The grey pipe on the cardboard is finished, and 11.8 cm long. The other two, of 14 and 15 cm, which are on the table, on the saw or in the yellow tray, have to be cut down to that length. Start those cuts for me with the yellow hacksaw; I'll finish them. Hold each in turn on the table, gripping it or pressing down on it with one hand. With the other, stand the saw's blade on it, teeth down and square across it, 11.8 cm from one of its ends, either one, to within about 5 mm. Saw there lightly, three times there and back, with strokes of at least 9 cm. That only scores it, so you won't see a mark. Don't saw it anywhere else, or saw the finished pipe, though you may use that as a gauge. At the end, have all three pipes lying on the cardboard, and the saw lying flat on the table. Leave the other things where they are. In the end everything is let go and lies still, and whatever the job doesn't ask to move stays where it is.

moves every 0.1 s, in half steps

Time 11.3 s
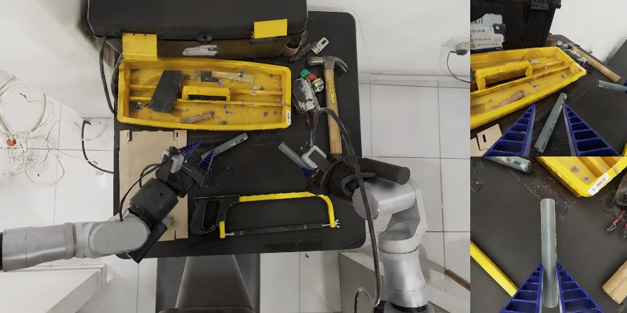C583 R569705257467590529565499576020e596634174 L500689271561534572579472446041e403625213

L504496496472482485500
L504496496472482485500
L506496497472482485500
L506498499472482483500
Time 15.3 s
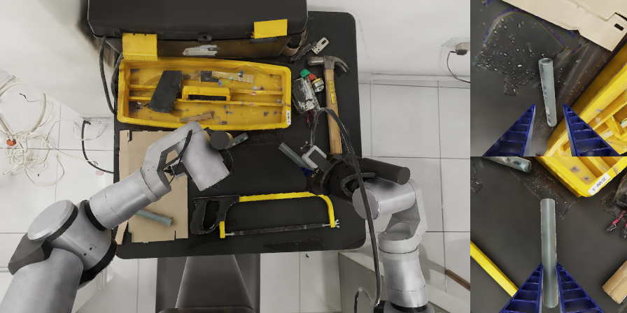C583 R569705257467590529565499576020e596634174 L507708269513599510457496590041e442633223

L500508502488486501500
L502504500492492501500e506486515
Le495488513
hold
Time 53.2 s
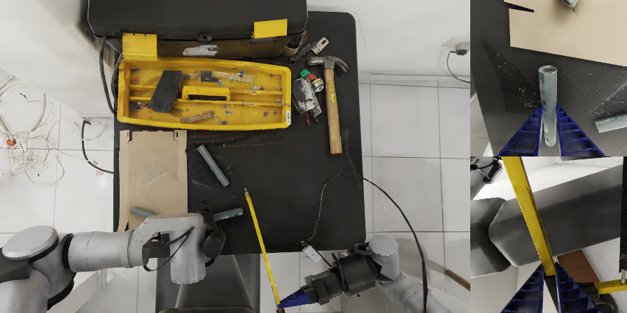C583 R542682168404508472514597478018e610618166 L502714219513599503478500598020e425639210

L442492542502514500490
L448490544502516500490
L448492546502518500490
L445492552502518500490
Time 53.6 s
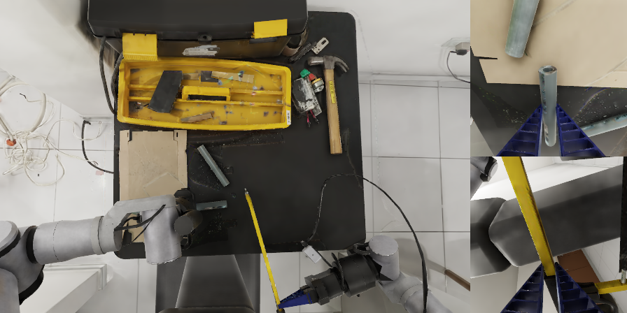C583 R542682168404508472514597478018e610618166 L489713228514599501492500600020e413631214

L465494534502512500490
L464494538502510500490
L454494539500516498490
L439494555502516502490
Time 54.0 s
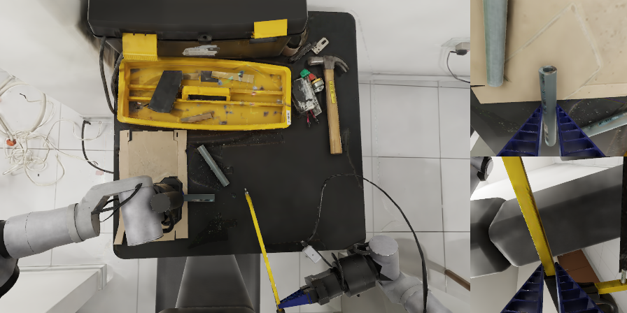C583 R542682168404508472514597478018e610618166 L479712235514599500503500600020e407625216

L464496536502510502490
L466494536502510500490
L454494539500516498490
L439494555502516502490
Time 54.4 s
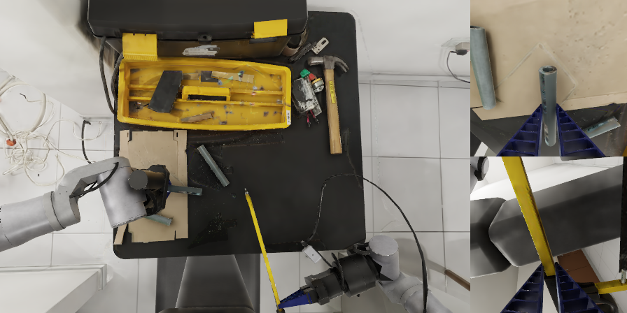C583 R542682168404508472514597478018e610618166 L470711242514599498514500599020e402619218

L464496536500510502490
L464494536500510500490
L456494539500516498490
L450494545502512502490
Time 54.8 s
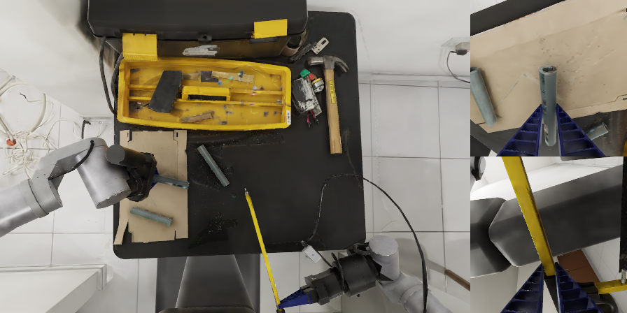C583 R542682168404508472514597478018e610618166 L462710249514599496524500597020e399614220

L464496536502510502490
L480496522
L486508516
L489516511500504500490
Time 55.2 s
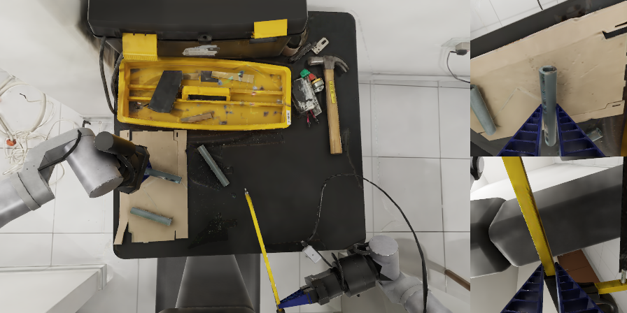C583 R542682168404508472514597478018e610618166 L457711254514599497528499596020e399613220

L487518511
L491514507500502500490
L494508503
L498510498
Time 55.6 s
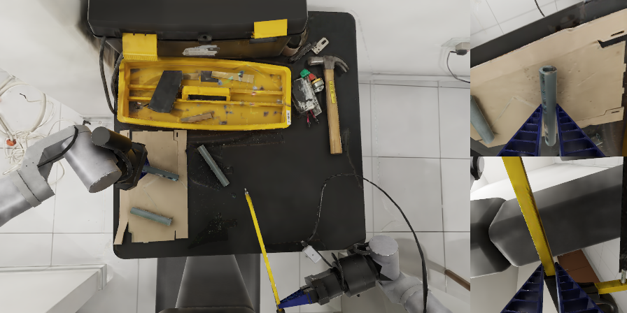C583 R542682168404508472514597478018e610618166 L456713255514599497530499596020e399613220

L500514498
L500516498
L500514498
L500512498
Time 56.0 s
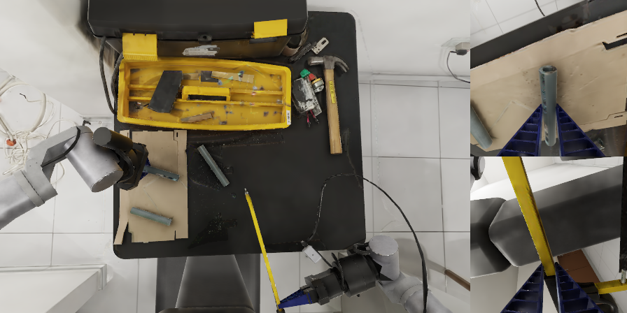C583 R542682168404508472514597478018e610618166 L456715255514599497530499596020e400615220

L500508498500502500516
L498504498500500500516
L498502498500500500513
hold
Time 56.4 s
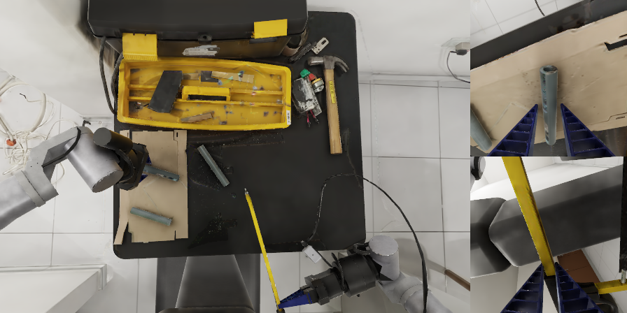C583 R542682168404508472514597478018e610618166 L456716255514599497530499595034e400615220

hold
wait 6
L500476500
L498452500
L523444510500510500508
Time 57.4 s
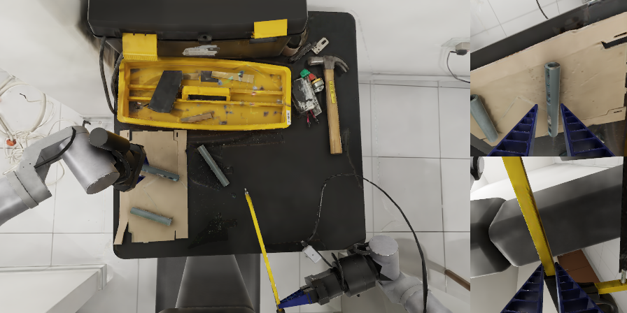C583 R542682168404508472514597478018e610618166 L455711254513599496531500595036e399613221

L548448513500520500508
L568464515502526498500
L572480515502528498500
L555492510500522500500
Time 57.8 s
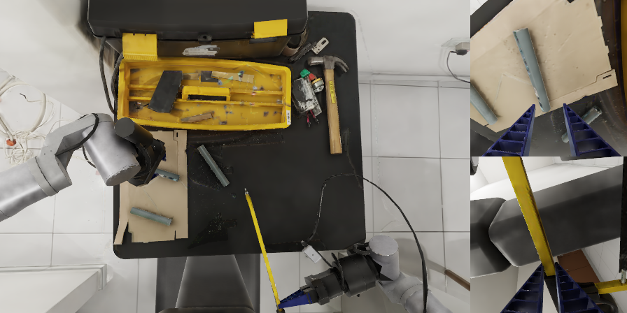C583 R542682168404508472514597478018e610618166 L468705257513599494548499588041e406612227

L553492511500522500500
L562490512500526502500
L557490510500520500500
L553490511500520500500
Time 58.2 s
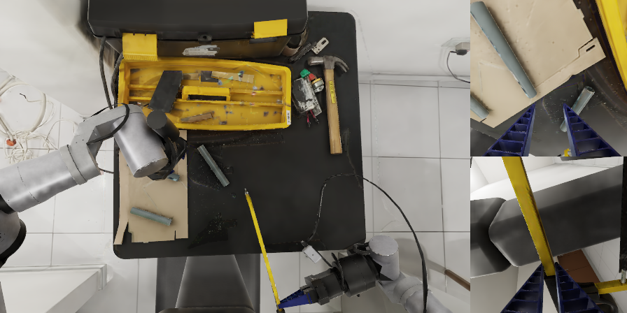C583 R542682168404508472514597478018e610618166 L479703258512599492561499579041e417613233

L559492510500526502500
L557490510500522500500
L554490513500520500500
L556492512500524502500
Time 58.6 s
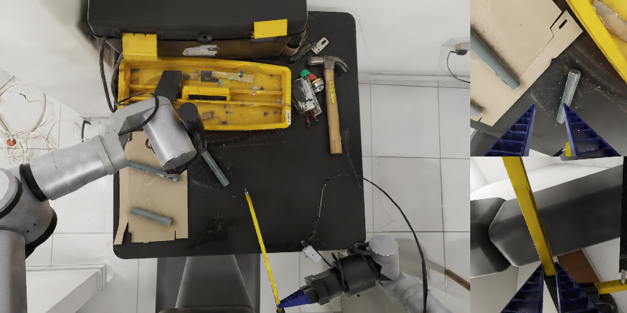C583 R542682168404508472514597478018e610618166 L491702260510599490574500567041e428614237

L557490510500522500500
L539504508500514500500
L529514505500510500500
L524518501500510500500
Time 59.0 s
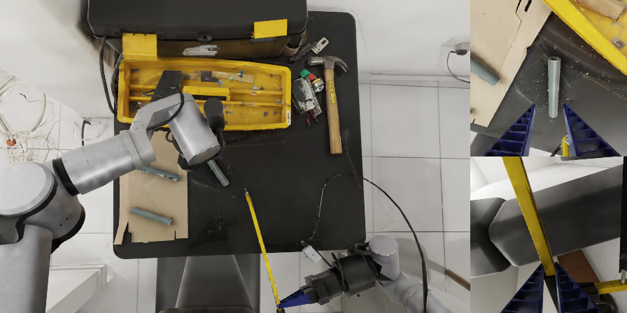C583 R542682168404508472514597478018e610618166 L499703260509599488582499558041e438614239

L519512504500506502500
L510512503
L504512502
L500514500
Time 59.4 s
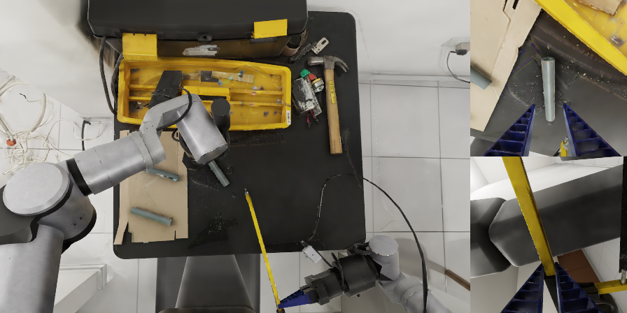C583 R542682168404508472514597478018e610618166 L501706261508599489583500556041e442615239

L500514498
L502512498
L502512498
L502510498
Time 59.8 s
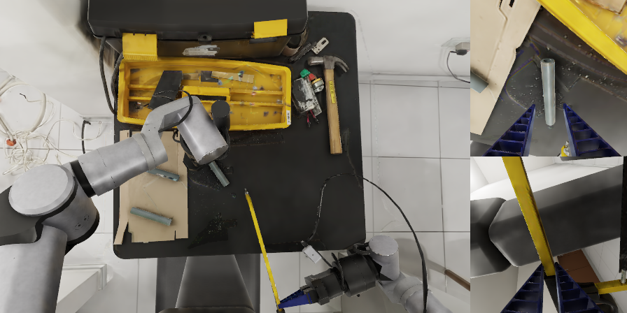C583 R542682168404508472514597478018e610618166 L501708261508599489583500556041e443616238

L500506498
hold
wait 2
L502512498
L504524498
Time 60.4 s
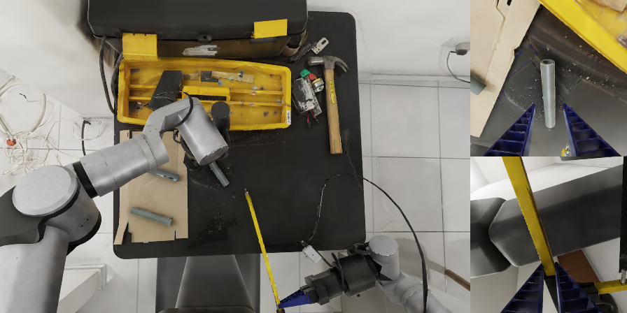C583 R542682168404508472514597478018e610618166 L502710260508599489583500556041e444617237

L502530496
L502528498
L500526496
L502524496
